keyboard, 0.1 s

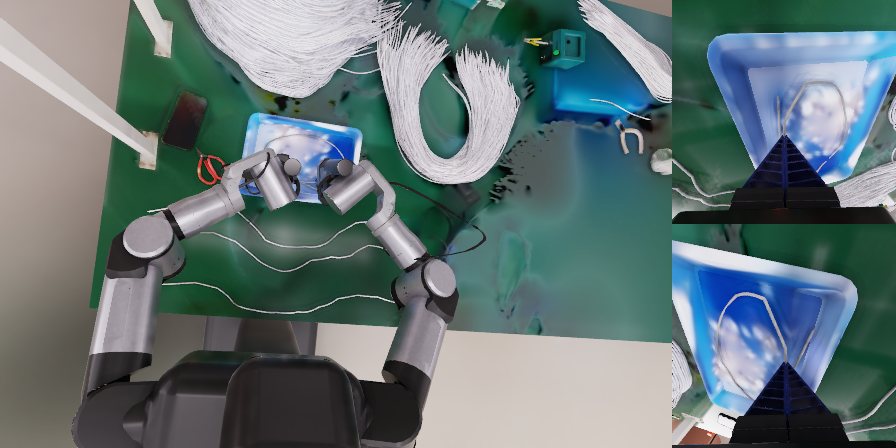R 163 1077 150, -6 98 18, 8 19 -98, 3. L 60 1075 162, 9 98 17, 19 -19 96, 3. Camera 1126, 20 98 3, 98 -20 0

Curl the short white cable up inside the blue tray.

R> f3 x3 L> f3 x3
